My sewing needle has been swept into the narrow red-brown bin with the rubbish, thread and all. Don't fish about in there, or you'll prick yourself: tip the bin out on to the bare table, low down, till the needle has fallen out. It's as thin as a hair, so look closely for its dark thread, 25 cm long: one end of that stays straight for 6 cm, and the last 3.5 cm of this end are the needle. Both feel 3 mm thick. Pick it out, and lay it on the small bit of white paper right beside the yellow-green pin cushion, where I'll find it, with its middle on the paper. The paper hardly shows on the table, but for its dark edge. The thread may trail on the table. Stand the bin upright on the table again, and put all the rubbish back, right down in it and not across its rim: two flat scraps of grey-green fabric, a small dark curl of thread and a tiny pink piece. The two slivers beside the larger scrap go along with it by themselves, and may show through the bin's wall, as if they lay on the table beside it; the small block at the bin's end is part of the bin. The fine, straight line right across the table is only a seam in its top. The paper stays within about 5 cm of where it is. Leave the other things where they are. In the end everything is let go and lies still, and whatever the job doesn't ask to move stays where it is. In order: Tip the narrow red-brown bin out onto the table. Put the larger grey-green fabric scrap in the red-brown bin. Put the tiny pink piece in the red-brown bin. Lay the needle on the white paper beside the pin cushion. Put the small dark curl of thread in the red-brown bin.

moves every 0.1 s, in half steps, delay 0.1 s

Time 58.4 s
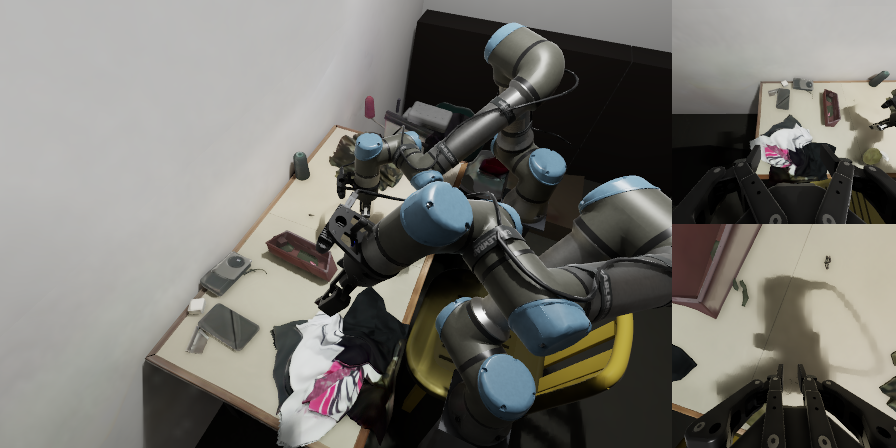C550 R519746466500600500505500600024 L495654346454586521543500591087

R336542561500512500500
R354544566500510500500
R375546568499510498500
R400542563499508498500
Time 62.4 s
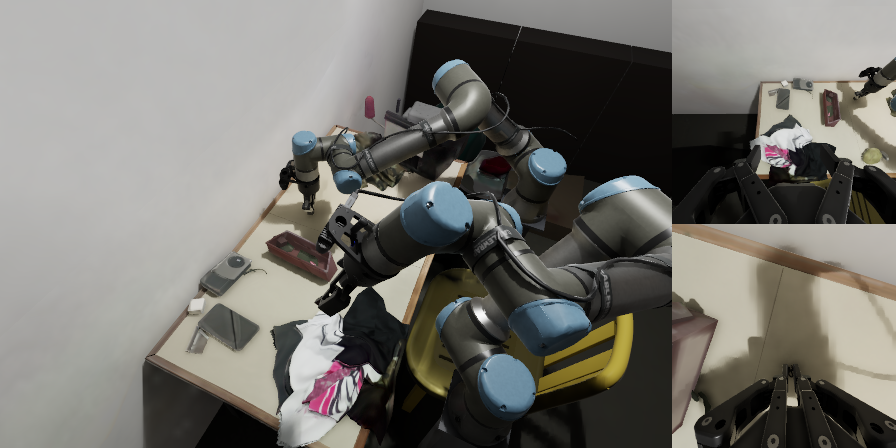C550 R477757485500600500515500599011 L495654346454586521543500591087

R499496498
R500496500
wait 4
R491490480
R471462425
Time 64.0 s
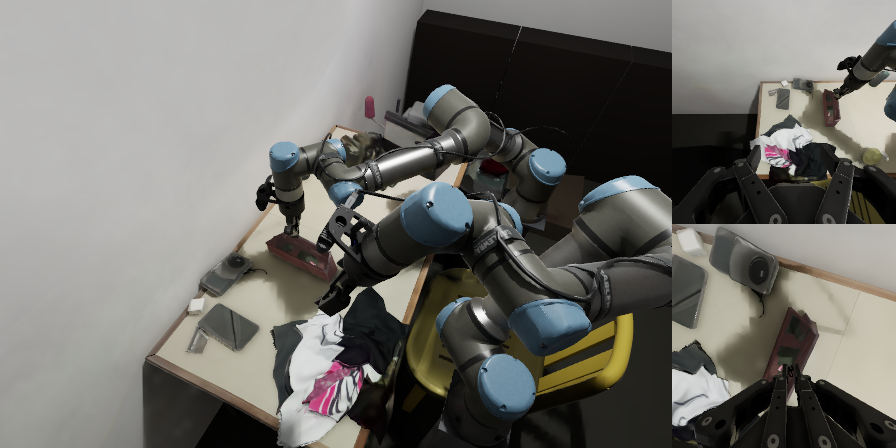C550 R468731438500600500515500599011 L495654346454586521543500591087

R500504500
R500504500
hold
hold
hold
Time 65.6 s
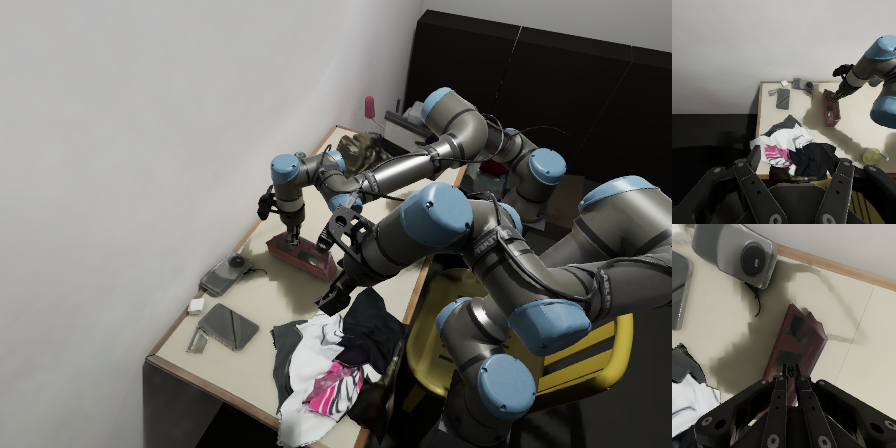C550 R468742438500600500515500599011 L495654346454586521543500591087

R502536499
R502530499
R500530500
R500532500
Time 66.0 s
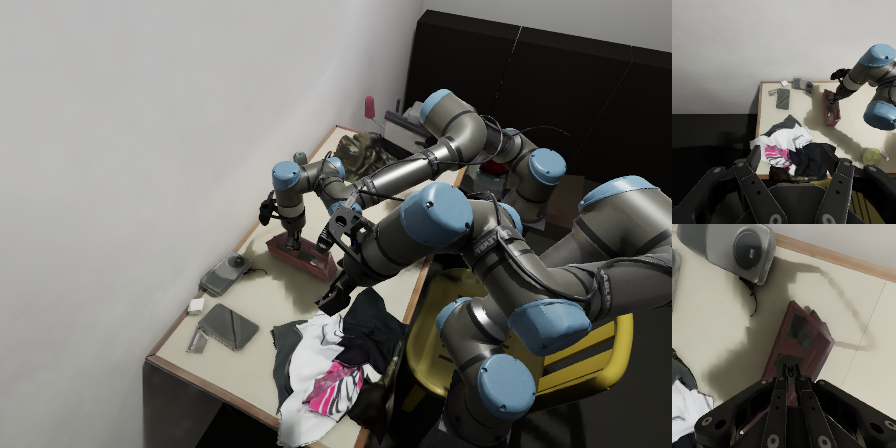C550 R468747438500600500515500599011 L495654346454586521543500591087

R500536500
R502534499
R502522499
R502512499
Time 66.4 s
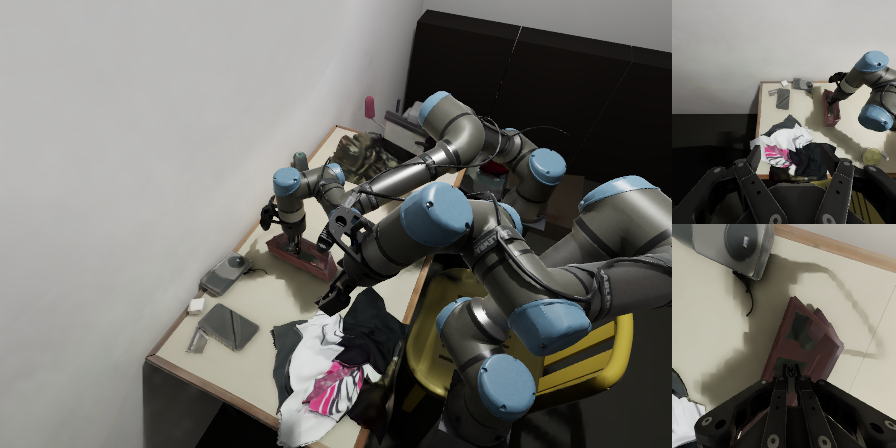C550 R468754438500600500515500599011 L495654346454586521543500591087

hold
R500500500500500500514
R500498500500500500508
R500488500500500500508
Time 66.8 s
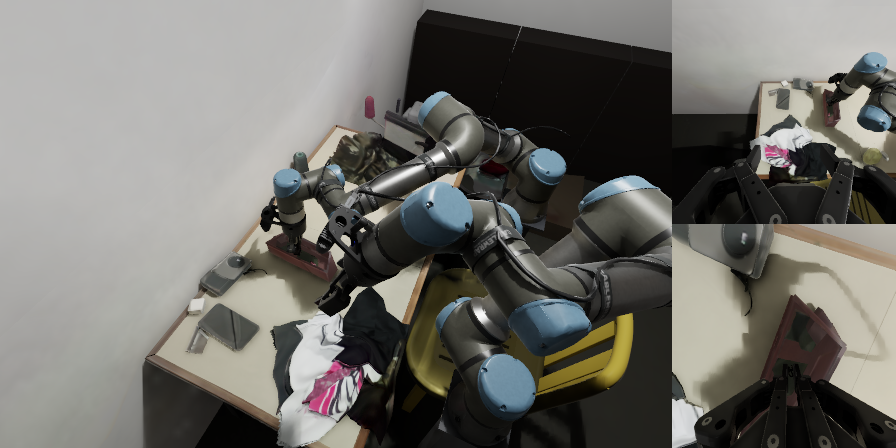C550 R468754438500600500515500599021 L495654346454586521543500591087

R499478498
R499466498
R499460498
R499460498
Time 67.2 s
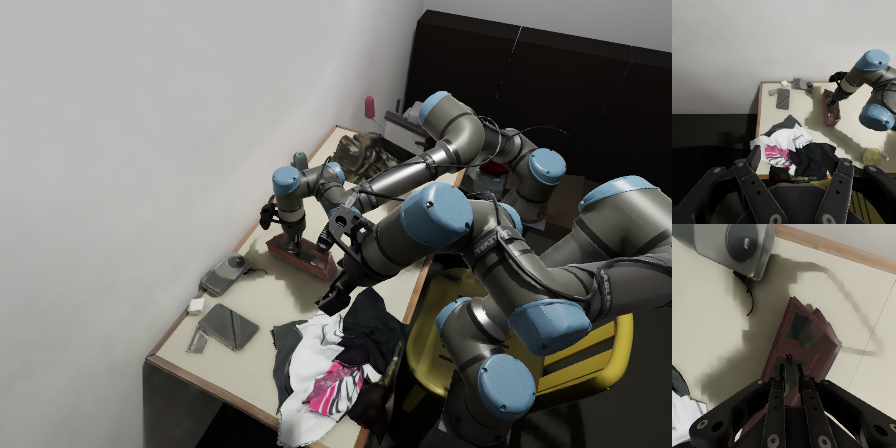C550 R468751438500600500515500599019 L495654346454586521543500591087

R499462498
R499460498
R500460500
R499466498
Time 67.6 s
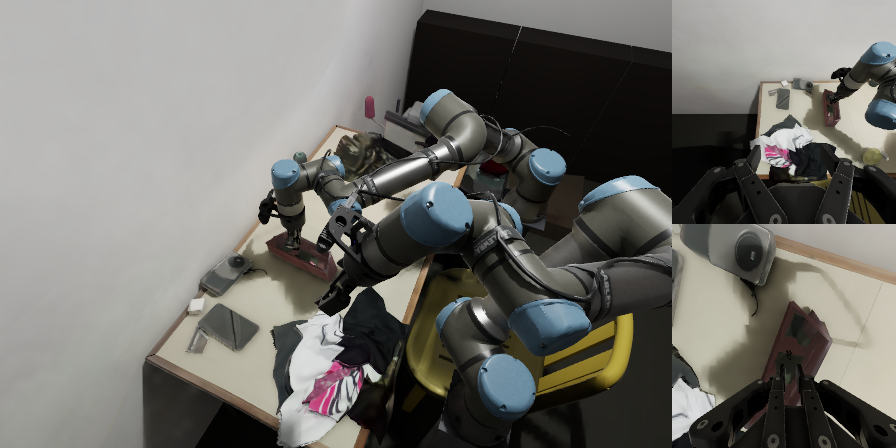C550 R468745438500600500515500599019 L495654346454586521543500591087

R499468498500500500540
R499466498500500500540
R500460500500500500540
R500462500498500501540
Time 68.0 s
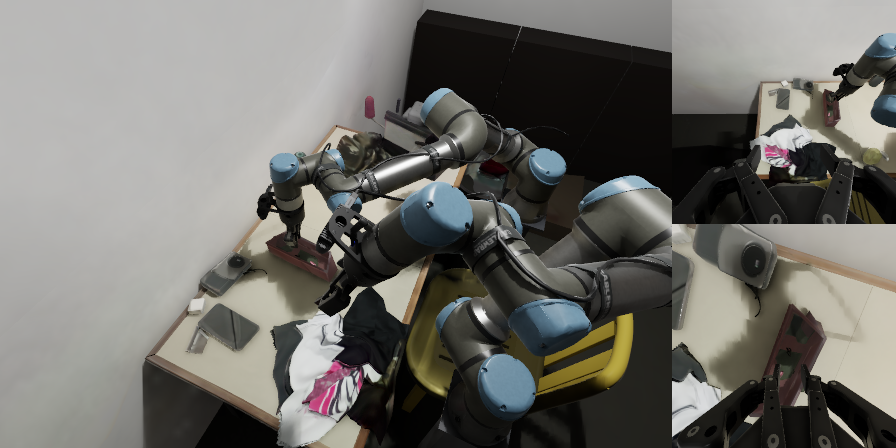C550 R468739438501600500515500599041 L495654346454586521543500591087

R499460498498500501540
R499462498500500500528
R498464501501500502515
R500478500
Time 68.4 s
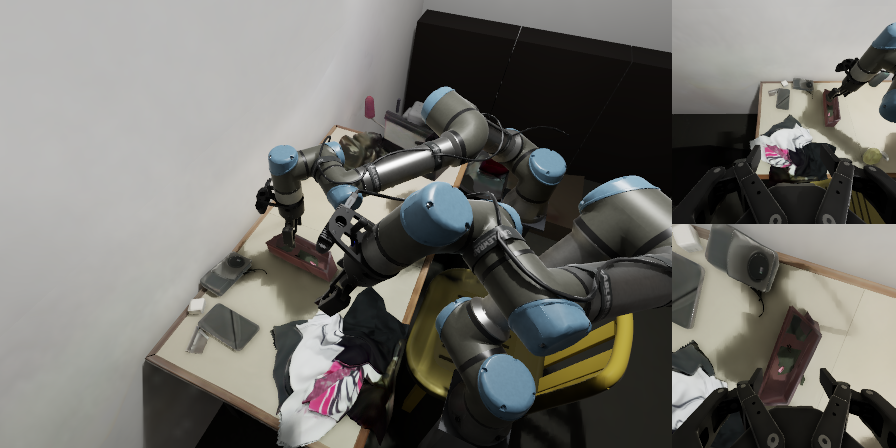C550 R468732438501600500515500599088 L495654346454586521543500591087

R502492499
R501494497
R500496500
R500496500
R500496500
hold
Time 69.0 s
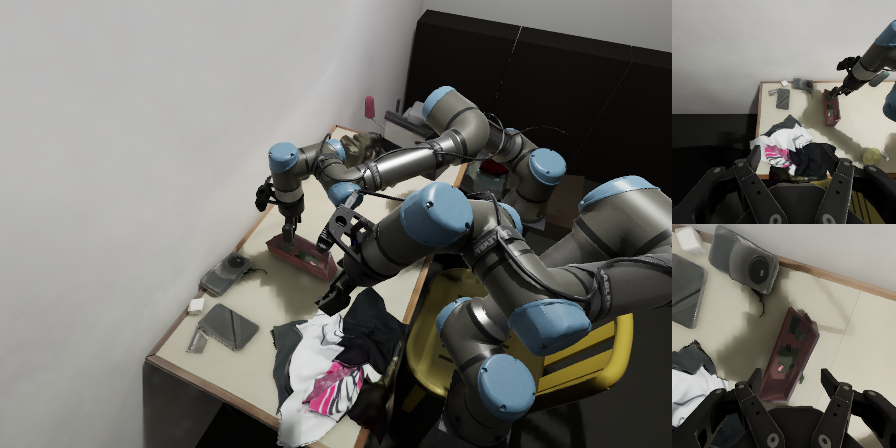C550 R468731438500600500515500599088 L495654346454586521543500591087

hold
hold
hold
hold
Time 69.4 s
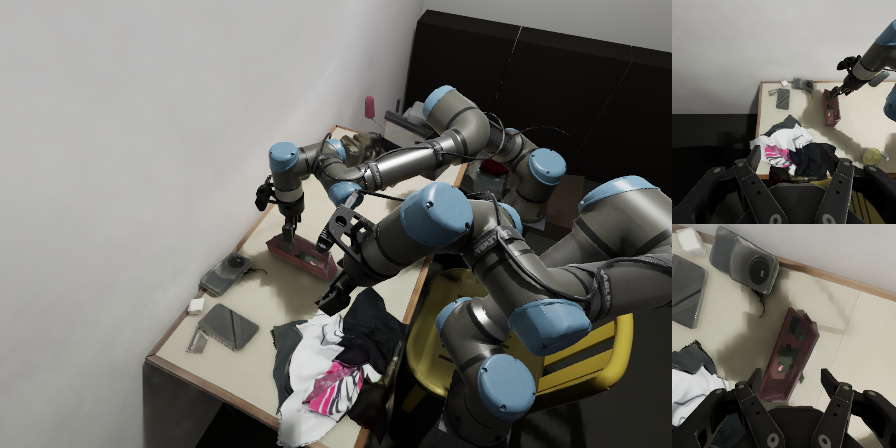C550 R468731438500600500515500599088 L495654346454586521543500591087

hold
hold
hold
hold
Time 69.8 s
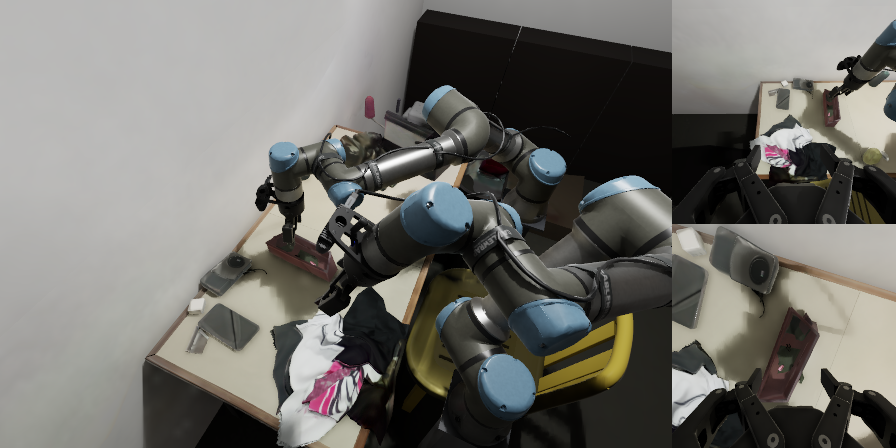C550 R468731438500600500515500599088 L495654346454586521543500591087

hold
hold
hold
hold
